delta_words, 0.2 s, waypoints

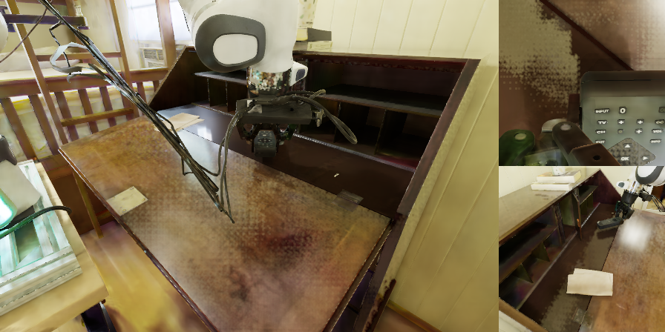R 39 253 565, 1 95 31, -100 0 3, 56. Camera 286, 0 48 88, 100 0 0

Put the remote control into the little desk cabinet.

R left 5 up 17 near 4 ccw 2 close 40
